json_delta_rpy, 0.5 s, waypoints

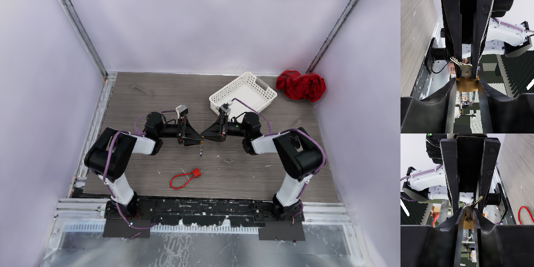R 268 6 178, 9 100 1, 6 0 -100, 14. L 246 21 177, 0 -100 0, 0 0 100, 30. Camera -138 22 933, 48 0 -88, 1 -100 1

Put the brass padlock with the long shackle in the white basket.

{"right": {"position": {"x": 23.8, "y": -2.5, "z": -3.4}, "rotation": {"roll": 0.5, "pitch": 0.9, "yaw": -0.1}, "grip": 0.00}, "left": {"position": {"x": 0.9, "y": -0.9, "z": -3.4}, "rotation": {"roll": 0.3, "pitch": 1.5, "yaw": 0.1}, "grip": 0.00}}
